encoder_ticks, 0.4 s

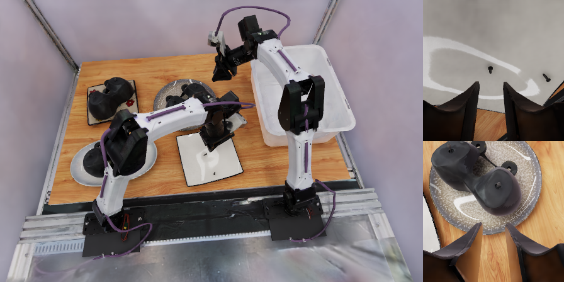R joints 14 124 117 -50 -51 -49, 467 -77 183, 15 83 -54, 98 -19 -2, 30. L joints -57 122 102 -61 0 7, 230 -40 67, 7 -14 -99, -90 -44 0, 26. Camera -166 -18 847, 47 -3 -88, -8 -100 -1
2202,3455,3377,1475,1469,1487,30,1404,3437,3204,1356,2051,2128,26

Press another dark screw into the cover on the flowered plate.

2202,3455,3377,1475,1469,1487,30,1399,3577,3352,1209,2029,2117,25
